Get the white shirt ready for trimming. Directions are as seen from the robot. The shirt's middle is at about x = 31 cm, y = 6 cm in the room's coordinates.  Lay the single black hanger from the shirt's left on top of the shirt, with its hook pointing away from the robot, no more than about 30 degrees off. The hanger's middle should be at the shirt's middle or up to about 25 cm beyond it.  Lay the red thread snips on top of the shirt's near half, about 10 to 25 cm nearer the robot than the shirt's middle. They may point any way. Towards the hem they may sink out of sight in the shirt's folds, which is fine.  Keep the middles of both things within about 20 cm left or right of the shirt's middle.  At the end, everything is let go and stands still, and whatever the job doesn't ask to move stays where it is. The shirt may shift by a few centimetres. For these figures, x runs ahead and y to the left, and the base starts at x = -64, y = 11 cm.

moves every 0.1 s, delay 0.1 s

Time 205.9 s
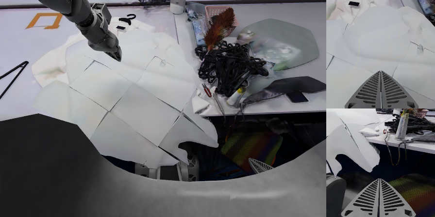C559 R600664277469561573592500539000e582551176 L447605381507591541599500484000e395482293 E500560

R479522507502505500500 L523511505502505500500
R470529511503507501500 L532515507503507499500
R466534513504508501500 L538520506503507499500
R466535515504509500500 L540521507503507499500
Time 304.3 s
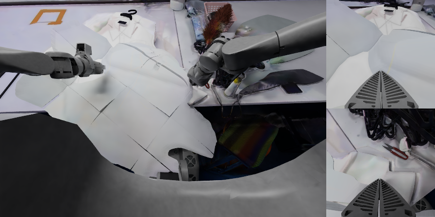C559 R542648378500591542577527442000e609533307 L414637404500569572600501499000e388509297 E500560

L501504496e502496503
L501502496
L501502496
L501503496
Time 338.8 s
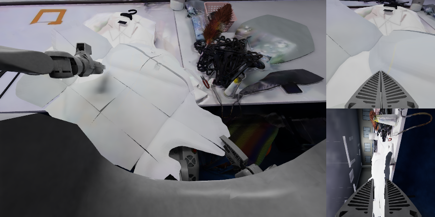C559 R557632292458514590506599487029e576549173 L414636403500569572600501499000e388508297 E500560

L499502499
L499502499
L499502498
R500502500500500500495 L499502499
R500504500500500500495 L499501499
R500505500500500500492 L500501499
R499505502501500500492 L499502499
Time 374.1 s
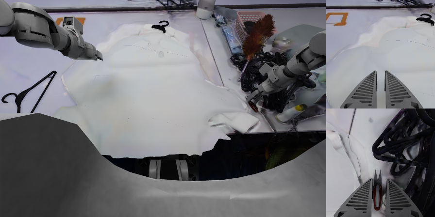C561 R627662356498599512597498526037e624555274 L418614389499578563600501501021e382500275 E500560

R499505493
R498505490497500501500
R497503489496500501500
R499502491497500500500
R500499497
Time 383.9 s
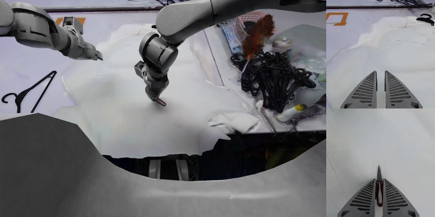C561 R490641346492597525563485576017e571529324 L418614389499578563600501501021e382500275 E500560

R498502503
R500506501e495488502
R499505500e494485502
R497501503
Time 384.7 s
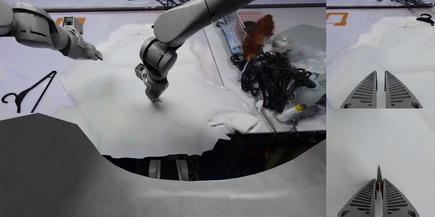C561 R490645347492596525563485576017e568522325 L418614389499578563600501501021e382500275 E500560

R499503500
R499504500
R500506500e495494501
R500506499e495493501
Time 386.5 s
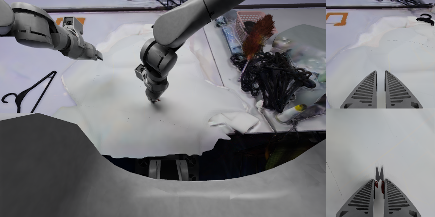C561 R490645347492596525563485576028e566518325 L418614389499578563600501501021e382500275 E500560

R500492500500500500511e497486500
R500486500500500500506e498480500
R500471499501499500507
R501461495501499500505
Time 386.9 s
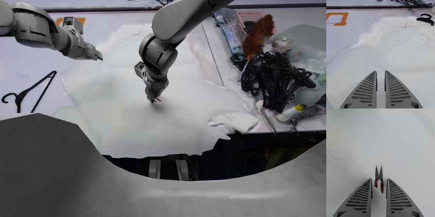C561 R490641346492596525564485576041e566512325 L418614389499578563600501501021e382500275 E500560

R502453494501500500507
R504451494501500500506
R504461496501499500505
R503473498
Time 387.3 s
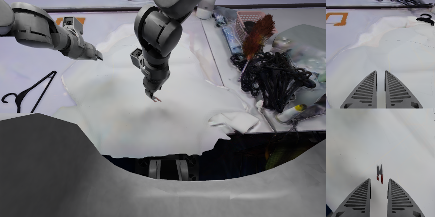C561 R490624342492596525564485576048e568501323 L418614389499578563600501501021e382500275 E500560

R502487500e499482496
R500495501e497488498
hold
hold
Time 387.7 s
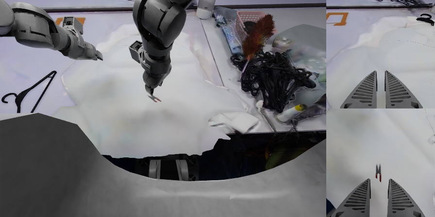C561 R491619342492596526563485576049e569495322 L418614389499578563600501501021e382500275 E500560

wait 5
R510499502500502501500
R519497503500503501500
R537493507501505503500
R550489509501507504500
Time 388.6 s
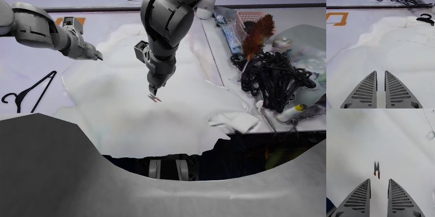C561 R497618342492596526565485574049e575494320 L418614389499578563600501501021e382500275 E500560

R560486509501509505500e568491474
R562485511501509505500
R562484511501509506500
R562484511501509505500
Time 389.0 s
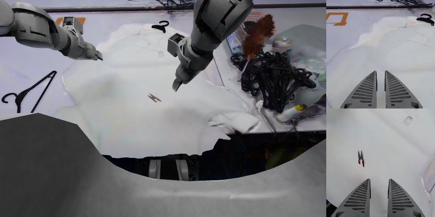C561 R521615344490596527574489567049e600492309 L418614389499578563600501501021e382500275 E500560

R561483510501509505500
R562483511502509505500e559533438
R562483511502509506500e551544435
R564487509501509505500
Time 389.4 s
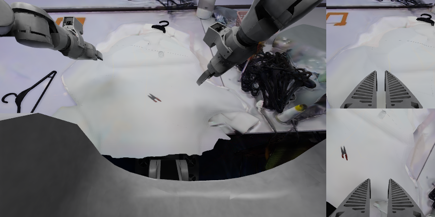C561 R547610347487595530581493558049e623499288 L418614389499578563600501501021e382500275 E500560

R562485511501509505500
R563484512502510505500
R553487510501509505500
R543489508501507504500
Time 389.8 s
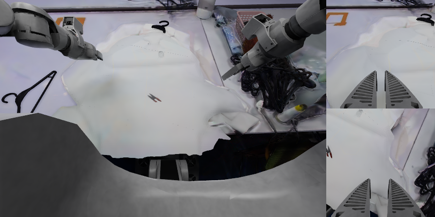C561 R571607348485594531588498548049e633515266 L418614389499578563600501501021e382500275 E500560

R529480518504504502500
R521477521506503501500
R512487512504502500500
R506498503
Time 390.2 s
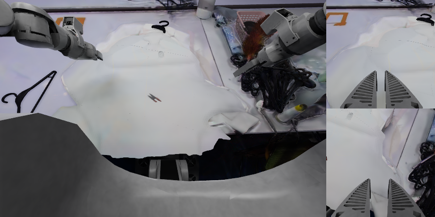C561 R581603351484593533590500543049e633517259 L418614389499578563600501501021e382500275 E500560

R503501500
R503501500
R503501500
R503501500
hold
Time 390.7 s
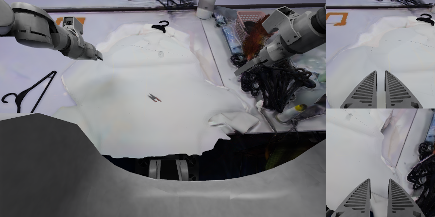C561 R582602351484593533590500543049e633517259 L418614389499578563600501501021e381500275 E500560

R501500500500500500500 B501505500
B502510500
B503514500
B505518500
B506520500
B506521500
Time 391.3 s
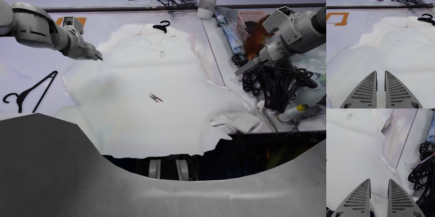C560 R583597350485593533591500542049e634512258 L420609389499578563600501500021e382495276 E500560

B506521500
B506521500
B506521500
B507521500
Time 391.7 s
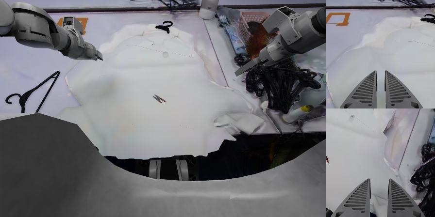C560 R580602351485593533590500543049e631516258 L417614389499578563600501501021e380500275 E500560

B507521500
B507521500
B506521500
B506521500
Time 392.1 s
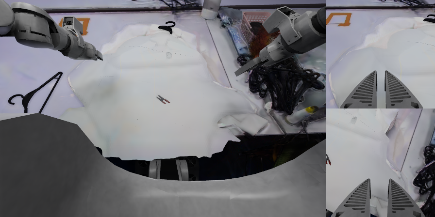C560 R580601351484593533590500543049e632516259 L416613389498578563600501501021e380499274 E500560

B506521500
B506521500
B507521500
B507521500
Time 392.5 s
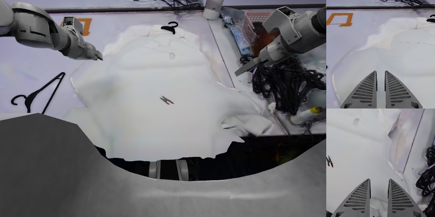C560 R582601349485593533591500542049e632515256 L418613388499578563600501500021e381499274 E500560

B507521500
B506521500
B506521500
B506521500
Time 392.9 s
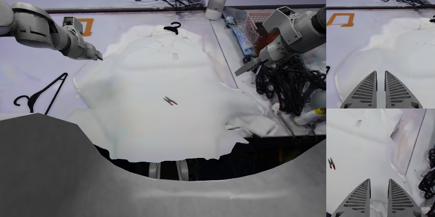C561 R582602349485593533591500542049e632516257 L418613388499578563600501500021e381499275 E500560

B506521500
B507521500
B507521500
B507521500
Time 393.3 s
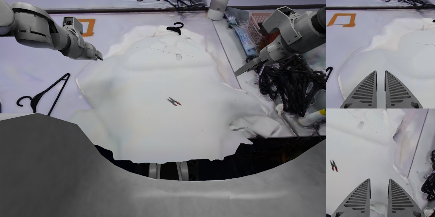C560 R578601352484593533590500543049e630516260 L414613389498578563600501501021e378499275 E500560

B506521500
B506521500
B506521500
B506521500
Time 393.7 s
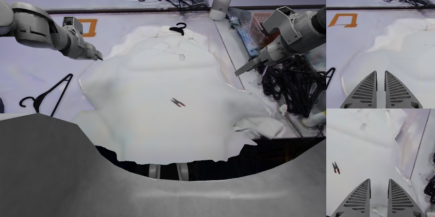C560 R582602349484593533590500544049e634516257 L418614385498578563600501502021e383500271 E500560

B506521500
B507521500
B507521500
B507520500
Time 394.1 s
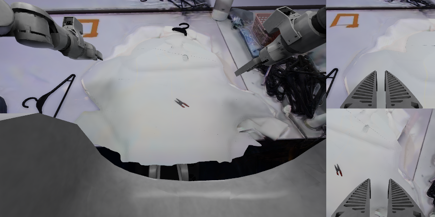C560 R585603354485593533590500543049e636518262 L421615392499578563600501501021e385501278 E500560

B506520500
B506520500
B506521500
B506521500
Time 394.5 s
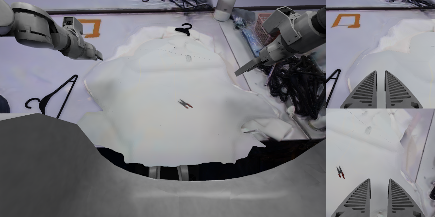C560 R582601354484593533590500545049e635516263 L417613389497578563600501503021e383499275 E500560

B505516500
B504512500
B503507500
hold
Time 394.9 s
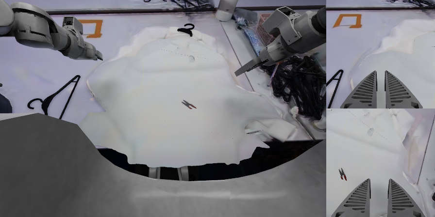C560 R581601350484593533590500544049e633516258 L418613387498578563600501502021e382499272 E500560

hold
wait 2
L494503499497500499505
L487506498494499499505
L472512496489498500509
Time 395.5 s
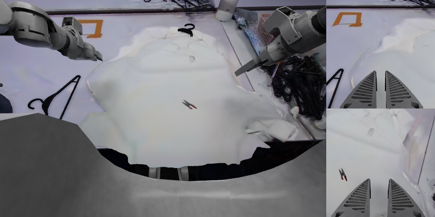C560 R582601350484593533590500544049e633516258 L416614386499579561600500502024e383498274 E500560

L462517494485497500507
L455520491482497500511
L454521489481497500508
L453522482482495500509
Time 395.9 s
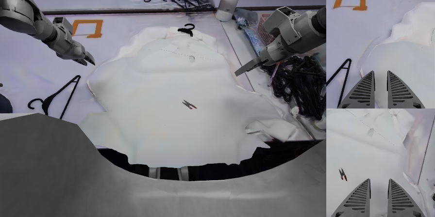C560 R582601350484593533590500544049e633516258 L400621383498592540600499507037e388492283 E500560

L453523477484494500506
L454522467489493499500e499512505
L455520461493491499500e485516486
L456521453495489498500
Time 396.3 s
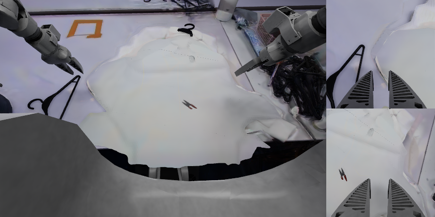C560 R582601350484593533590500544049e633516258 L384628374496597526599500515042e392492290 E500560

L456519453495489498500
L457517453495489498500
L459515456496490499500
L459516455496490499500
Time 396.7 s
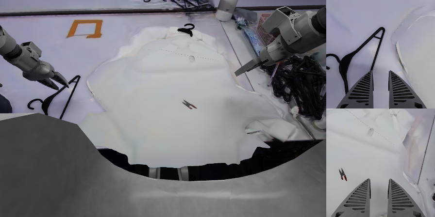C560 R582601350484593533590500544049e633516258 L366636355495598518596500529043e385498281 E500560

L460516455496489498500
L461520457496491498500
L462523460497493499500
L468526466498496499500e497515497
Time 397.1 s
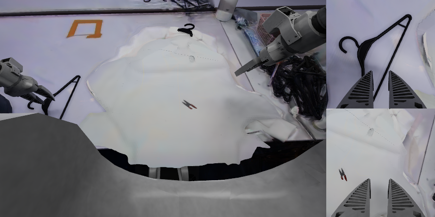C560 R582601350484593533590500544049e633516258 L350643339495599513591500541043e382503275 E500560

L474526474
L483521480
L489514486
L494506494
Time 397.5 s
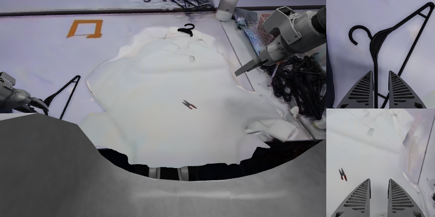C560 R582601350484593533590500544049e633516258 L341651330495599512590499544043e382508275 E500560

L497503497
hold
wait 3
L497502501
L495505502
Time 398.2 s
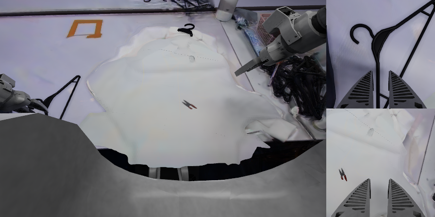C560 R582601350484593533590500544049e633516258 L340652329495599512590499543043e382509276 E500560

L492511503500499501500
L490515503
L493518500
L497518499
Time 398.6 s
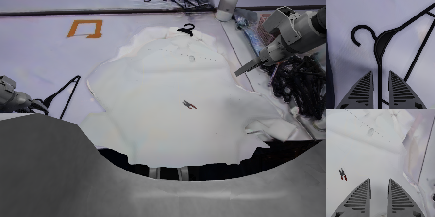C560 R582601350484593533590500544049e633516258 L337656330494599512590500544043e384511282 E500560

L499515499
L500513499
L500508499499500500490
L501505500500500500490
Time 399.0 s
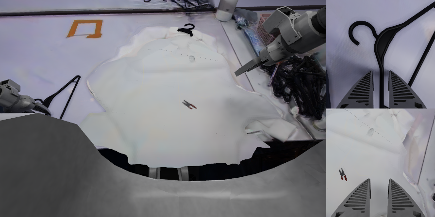C560 R582601350484593533590500544049e633516258 L337662330494599511590500544040e386515286 E500560

L501502501500500500490
L502502501
L501501501500500500470
L500500501500500500473
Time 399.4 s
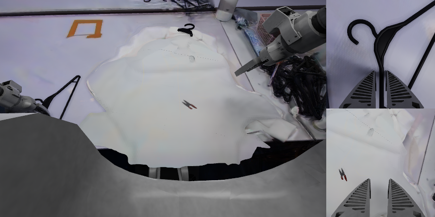C560 R582601350484593533590500544049e633516258 L337663330494599511590500544011e386516287 E500560

L500500501500500500490
L500500501500499500490
L500500501500499500490
hold
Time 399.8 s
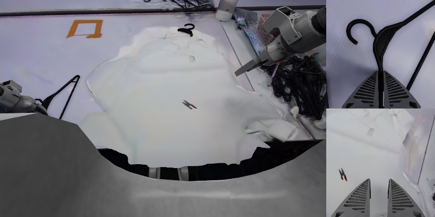C560 R582601350484593533590500544049e633516258 L337663330494599511589500545011e386516287 E500560

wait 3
L499500501
L497499501500498500490
L493497503500495500490
L488496505500493500490
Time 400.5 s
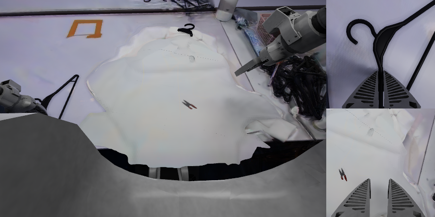C560 R582601350484593533590500544049e633516258 L336662331494599512588500547011e387516288 E500560

L490487506499495500490
L495479505
L500472510
L501470510
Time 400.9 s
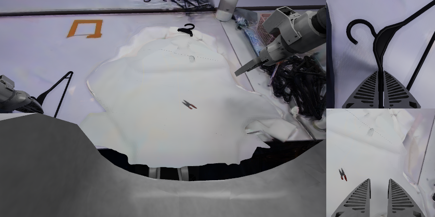C560 R582601350484593533590500544049e633516258 L333656333493599510586501552011e388516290 E500560

L502475508
L502479507
L501486504
L501491502
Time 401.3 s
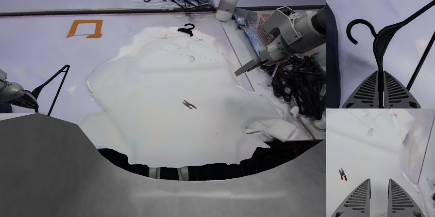C560 R582601350484593533590500544049e633516258 L333647336493599511585500552011e388510289 E500560

L501497500
hold
hold
hold
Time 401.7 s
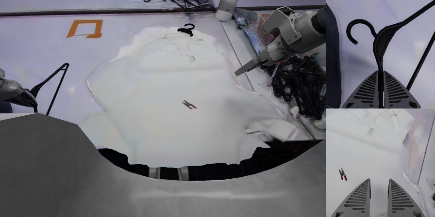C560 R582601350484593533590500544049e633516258 L333645337493599511585500552011e387508288 E500560

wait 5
L504494504500501500490
L508487509501502500490
L518473521501505500490
L525462529501508501490
L531455536502509501490
